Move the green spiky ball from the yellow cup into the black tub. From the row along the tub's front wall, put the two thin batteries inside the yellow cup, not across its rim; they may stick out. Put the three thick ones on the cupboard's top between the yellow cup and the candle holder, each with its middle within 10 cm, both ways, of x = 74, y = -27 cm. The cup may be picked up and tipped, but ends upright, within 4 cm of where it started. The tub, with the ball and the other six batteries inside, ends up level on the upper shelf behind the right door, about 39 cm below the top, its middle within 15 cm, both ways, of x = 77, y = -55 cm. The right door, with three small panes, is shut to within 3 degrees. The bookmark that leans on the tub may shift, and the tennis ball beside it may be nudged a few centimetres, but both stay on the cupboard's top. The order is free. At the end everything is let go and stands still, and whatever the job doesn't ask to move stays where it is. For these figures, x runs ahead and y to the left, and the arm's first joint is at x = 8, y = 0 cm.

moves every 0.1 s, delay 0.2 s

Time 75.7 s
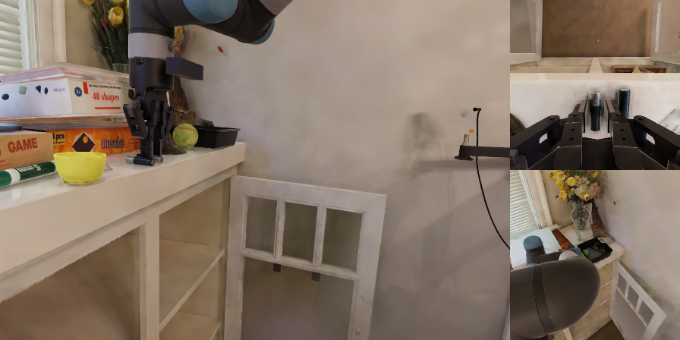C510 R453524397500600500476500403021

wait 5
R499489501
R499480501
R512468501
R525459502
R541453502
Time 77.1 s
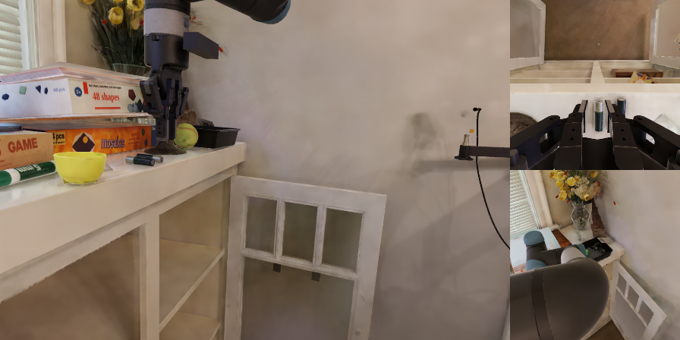C510 R464511397500600500476500403020

R535472502
R521484501
R511491501
R506495501
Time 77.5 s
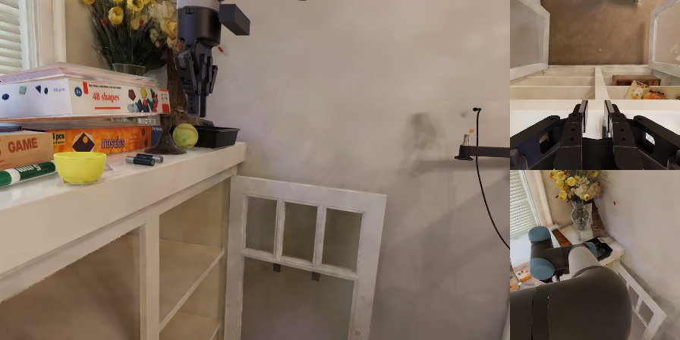C510 R475502397500600500476500403020

R503497502
R502498502
hold
hold
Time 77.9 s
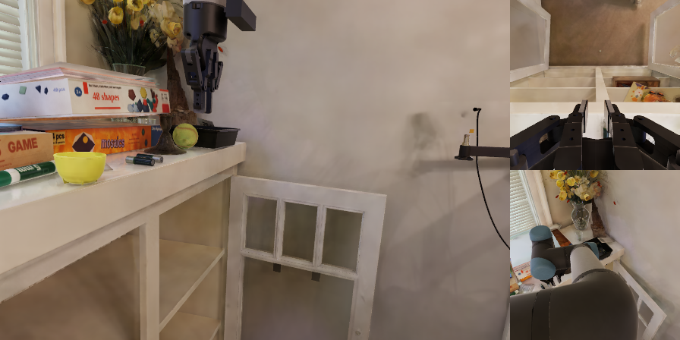C510 R476501397500600500476500403020

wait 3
R497501507
R491501527502500500500
R484501558504501500500
R479502595506501499500
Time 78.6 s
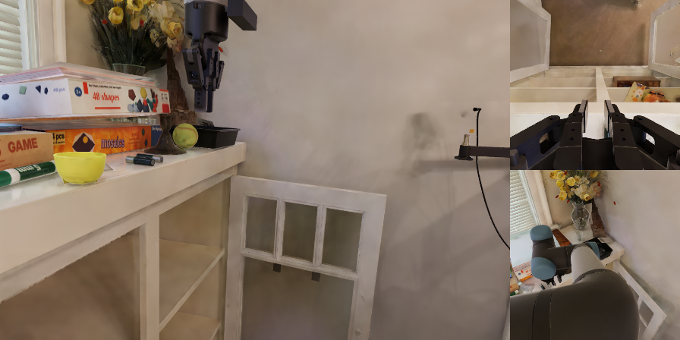C510 R476500398500600500476500403020

R477505630509502499500
R483505610507502499500
R488508630509503498500
R496512643509503497500
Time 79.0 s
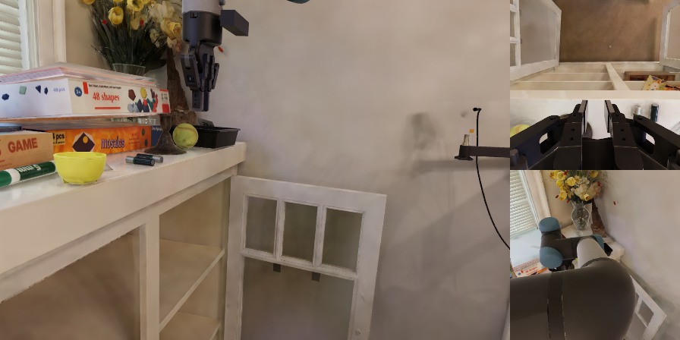C510 R471501424500600507475506404020

R499511617507503497500
R507514630508503497500
R515517633508503496500
R514515605507503497500
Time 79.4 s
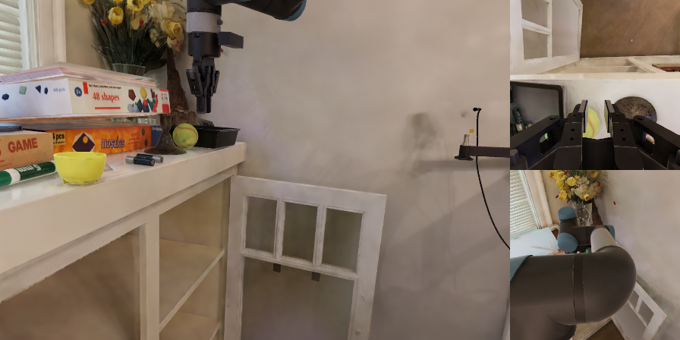C510 R469502451502599513473513405020

R519517604507503497500
R522517592506503497500
R520515576505502497500
R515512554503501498500
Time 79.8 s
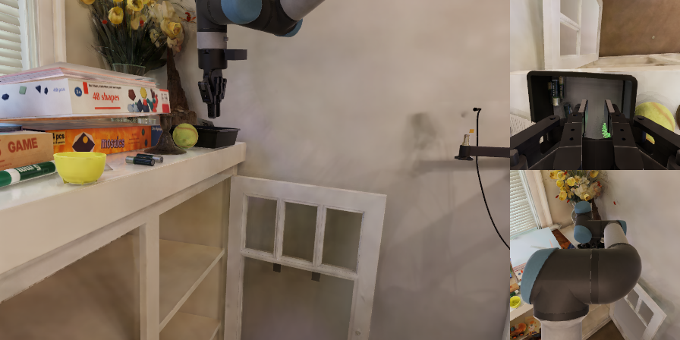C510 R474505480505598519470520407020

R510509533
R505507517
R502505508
R501505504
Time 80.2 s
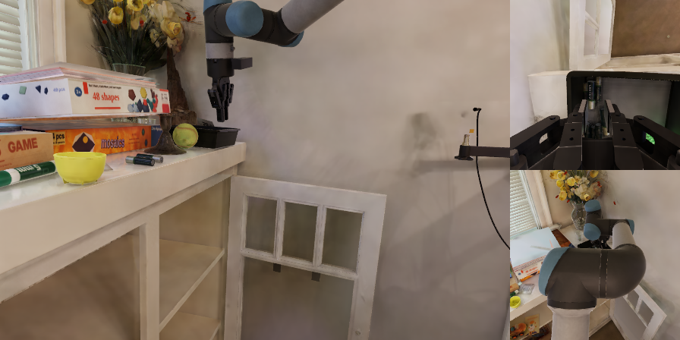C510 R476507490507597521470522407020

R500504502
R500504501
R500503501
hold
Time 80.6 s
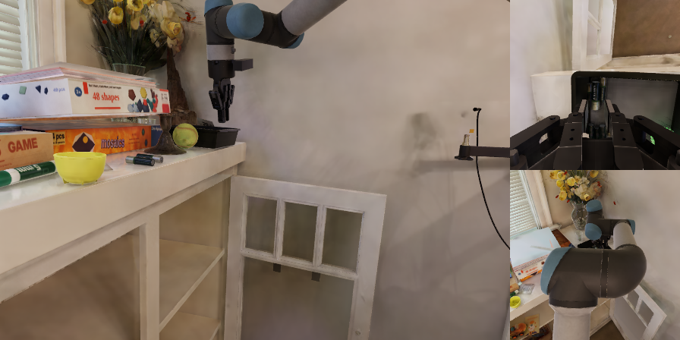C510 R477508491507597521470522407020

hold
hold
hold
hold
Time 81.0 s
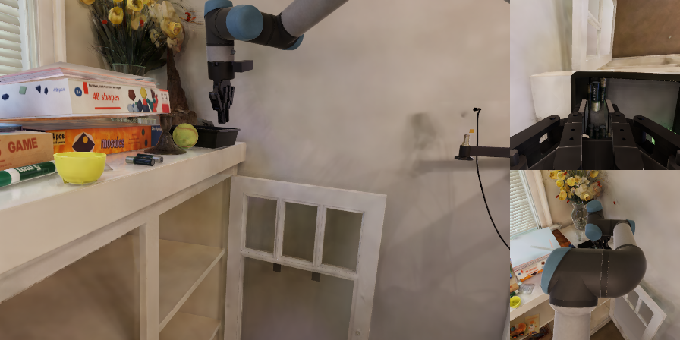C510 R477508492507597521470522407020

R501504501500500500495
R501509502500500500495
R502513504501500500491
R503517505501500500491
R503519505501500500491
R503521505500500499492
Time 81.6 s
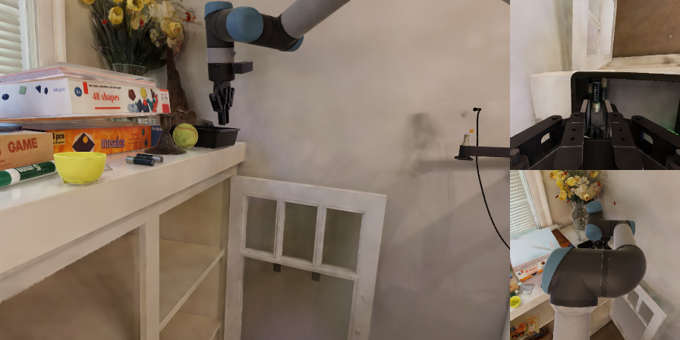C510 R477511492507597522470523407014

R503522505500500499491
R504522505500500499492
R503521506501500500491
R503521506501500500492
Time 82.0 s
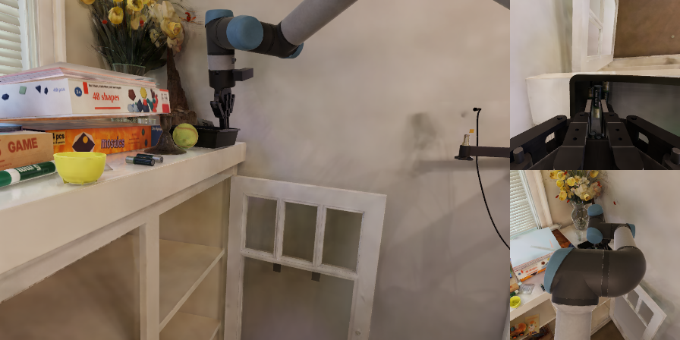C510 R478515493507597522470523407008

R503519504501500500494
R502517503
R502513501
R501509500
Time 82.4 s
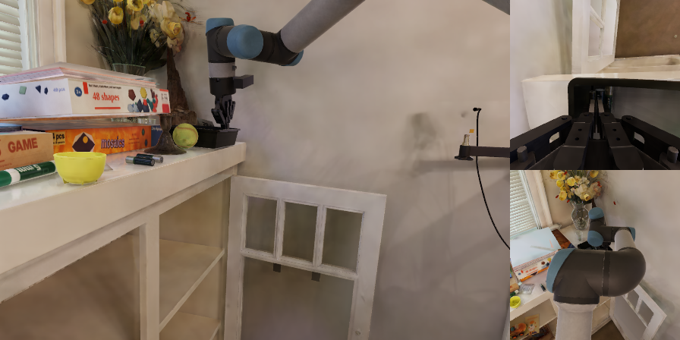C510 R478519495507597523470524408001

R501506500
R501504499
R500504496
R499504493
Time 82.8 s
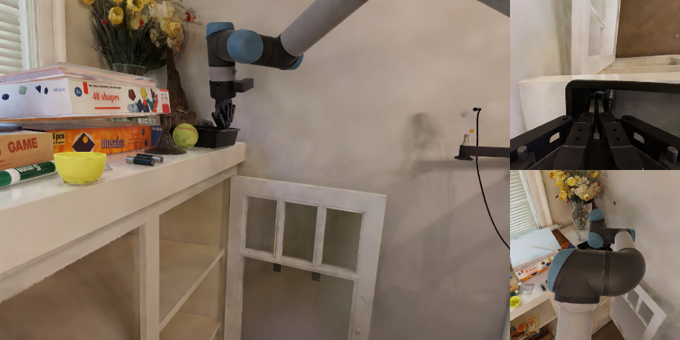C510 R478521495507597523470524408001

R498504490
R497504487
R496504485
R496504484
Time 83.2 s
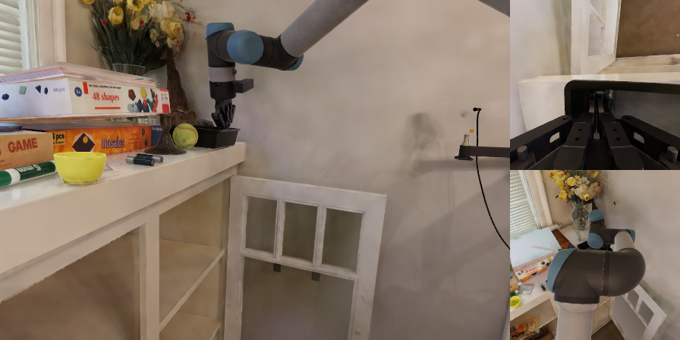C510 R478521494507597523470525408001

R495504483
R495505483
R495505483
R495504483
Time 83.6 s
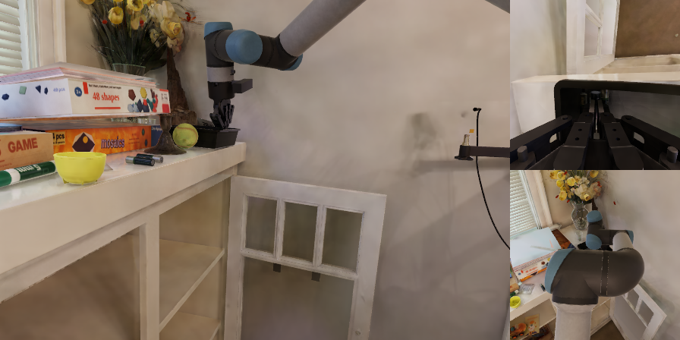C510 R477521492507597524470525408001

R495504483
R495505482
R495505482
R496504482
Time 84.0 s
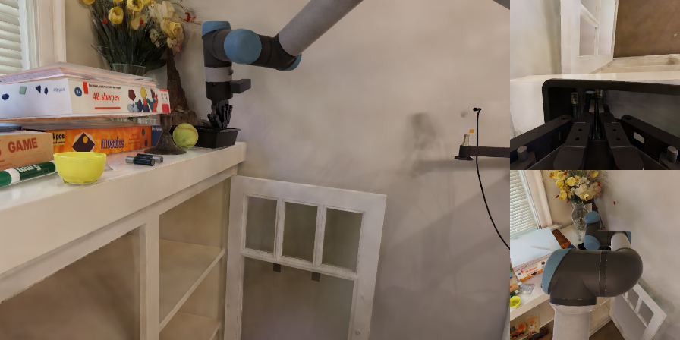C510 R476522489507597524470525408001

R496503483
R496503483
R495503483
R495503483
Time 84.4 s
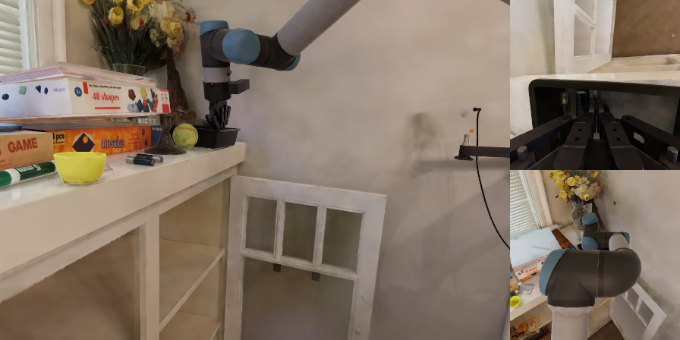C510 R475522485507597523470525408001

R496503486
R497503489
R498496493
R498489496
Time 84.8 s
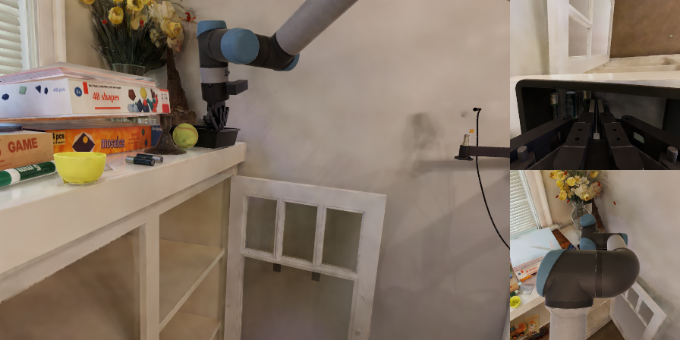C510 R474523482508597523470524408001

R500486500497500501514
R501483503494500503500
R503483507490500504510
R504482511488500505510
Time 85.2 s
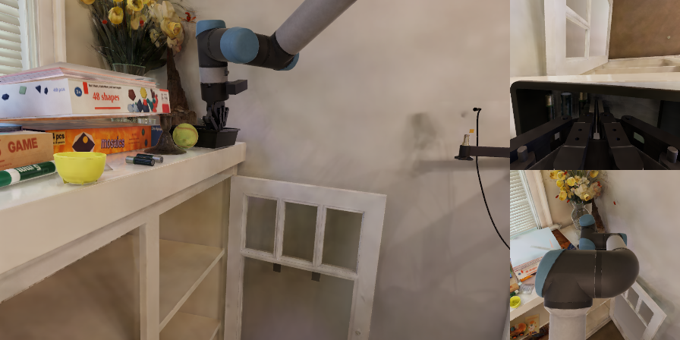C510 R474522481507598520470522407005

R505482513487500505508
R506483514486500505500
R505488511489500504500
R503491508493500503506
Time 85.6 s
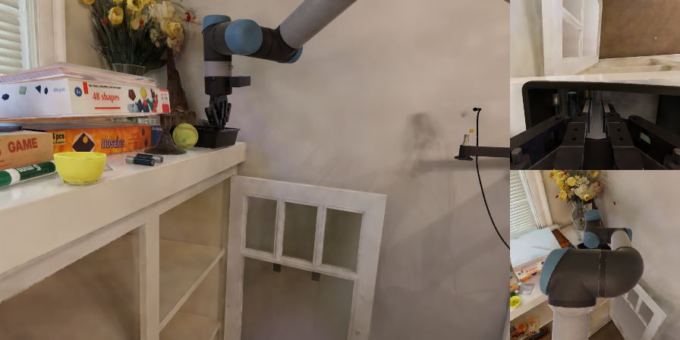C510 R475519483504599511470512405011

R502495506496500502500
R501497504
R501498503
R500499502
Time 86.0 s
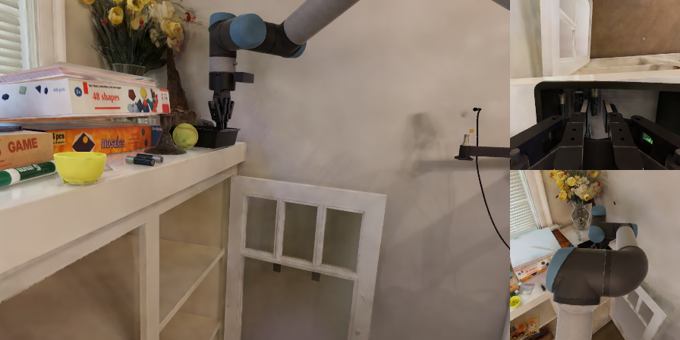C510 R476517485502600505469506405017

R500499502
hold
hold
hold
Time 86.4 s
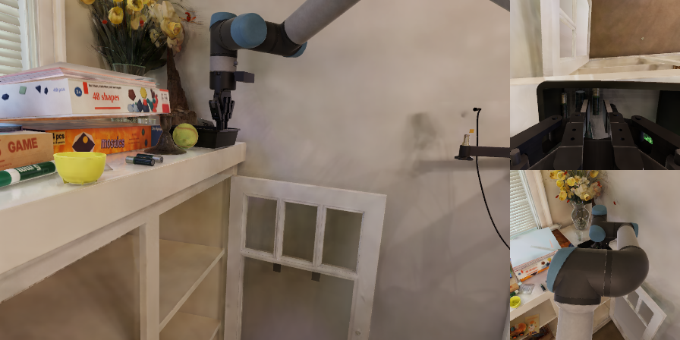C510 R476517485502600505469505405017

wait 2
R501505499498501500500
R502510498497501501500
R502514498496501501500
R502517498496500501500
R502517499497500501500
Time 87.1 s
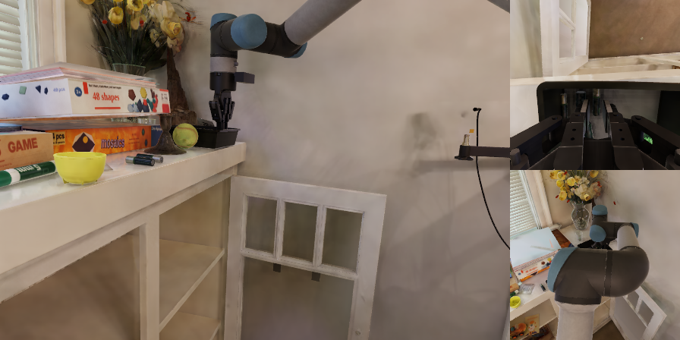C510 R476518485501600503469504405017

R501516499
R501514499
R500513499
R500510499
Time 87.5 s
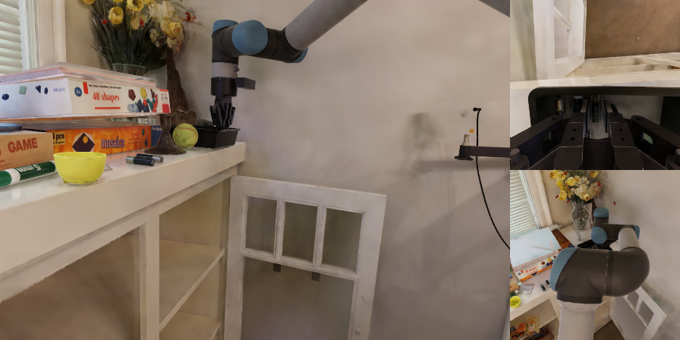C510 R477522485500600501469501405017

R500507499
R501505499
R501505499
R501505498499500500483
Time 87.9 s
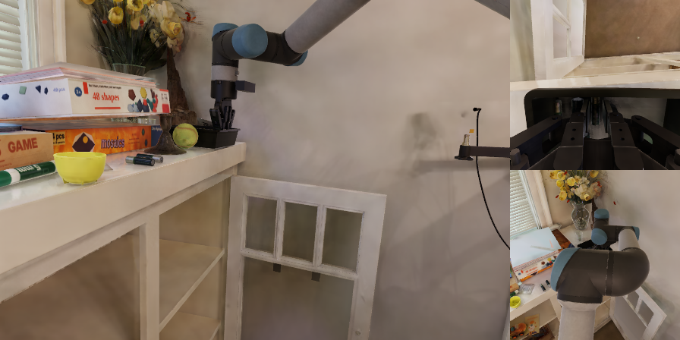C510 R477523485500600501469501405017

R501505498499500500483
R501505498499500500483
R501505498
R501504498499500499491
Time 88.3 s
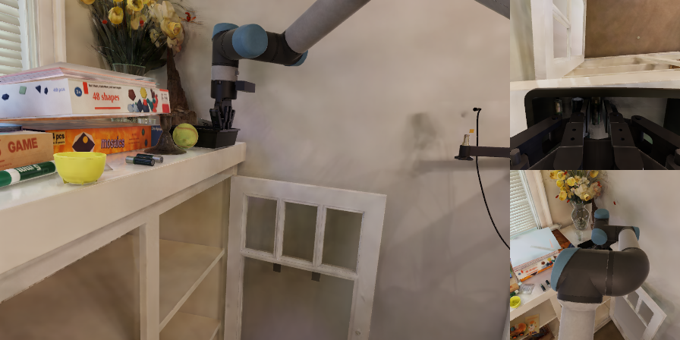C510 R476523486500600501469501405009

R501504498500500499491
R501504498500500499491
R501504498
R501504498
R501504498
R501504498
R500492497
R498480497
R497469497
R495457497
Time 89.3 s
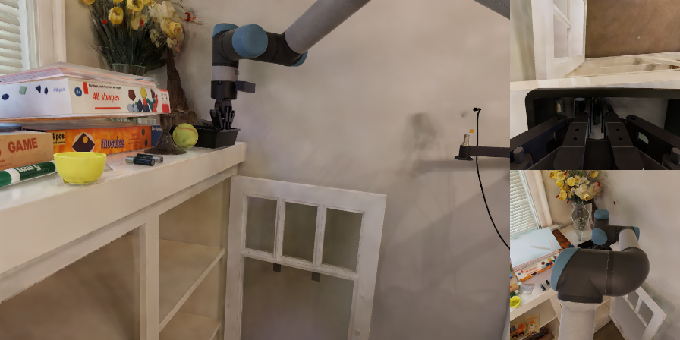C510 R477523486500600501469501405009

R494450498
R493446497
R505443486500499501491
R517440475500497501491
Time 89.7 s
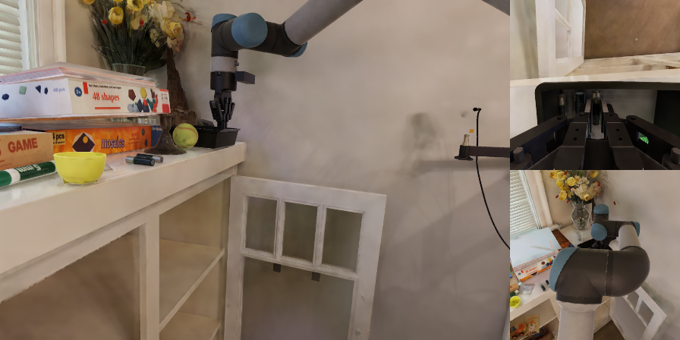C510 R476514485501600500469501405009

R530438463500496501491
R539438454500495501491
R533452462500496500491
R537452459500496500491
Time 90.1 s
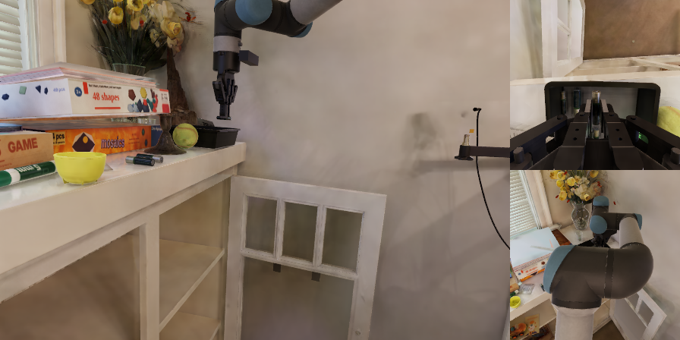C510 R480501479501600500471500404009

R539451457500495500491
R531461466500496501491
R523471475
R514482485
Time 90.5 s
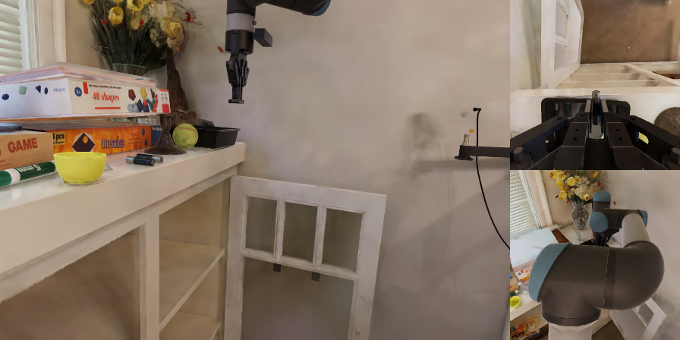C510 R489490470501600500475500403009

R508489492
R504493495
R502495498
R500497499
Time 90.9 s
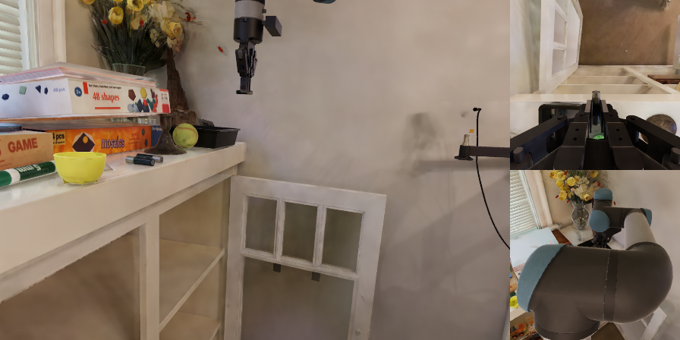C510 R493486466500600499476499403009

hold
hold
R499501501
R499501501
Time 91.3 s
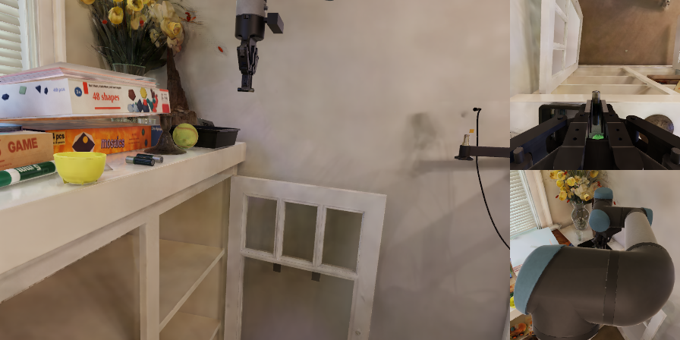C510 R493485466500600500476500403009

R499501501
R499501501
R499502501
R499502501
R499502500
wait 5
R493502492
R475508472
R449517439
R422527400
R432524410
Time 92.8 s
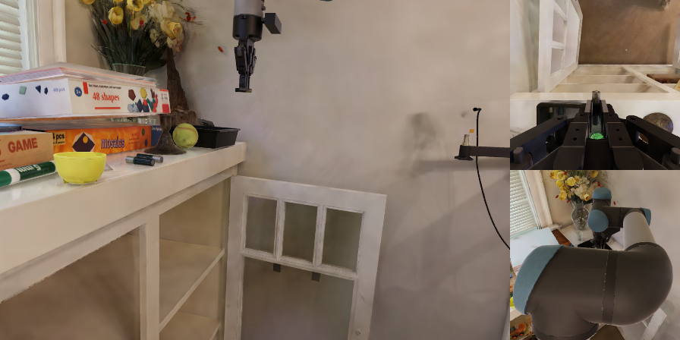C510 R489486462500600500476500403009

R420530378
R441522405
R433528372
R451521400
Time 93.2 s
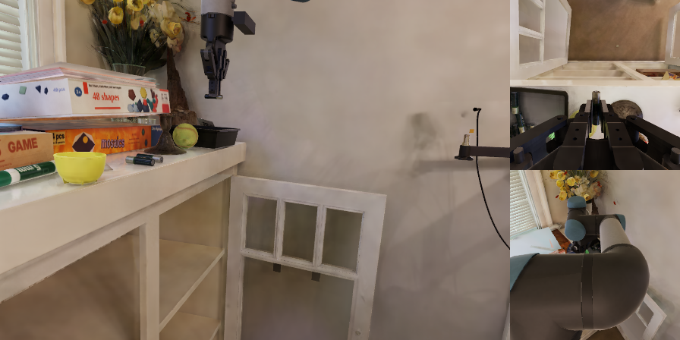C510 R471494438500600499476499403009

R445527365
R460520394
R458525364
R471518395
